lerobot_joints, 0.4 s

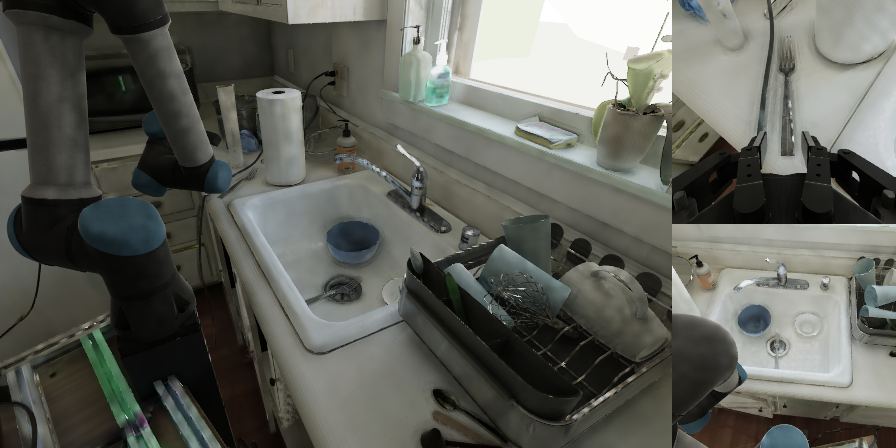R joints -132 -69 145 -203 -90 12, 219 443 61, 41 44 -80, 61 -78 -12, 36. Camera 82 -623 555, 38 75 -54, 89 -46 -1
{"j1.pos": -131.8, "j2.pos": -69.1, "j3.pos": 145.0, "j4.pos": -203.2, "j5.pos": -90.5, "j6.pos": 12.2, "grip.pos": 42}

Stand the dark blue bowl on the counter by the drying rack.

{"j1.pos": -151.5, "j2.pos": -76.0, "j3.pos": 145.5, "j4.pos": -189.9, "j5.pos": -88.2, "j6.pos": 12.3, "grip.pos": 42}
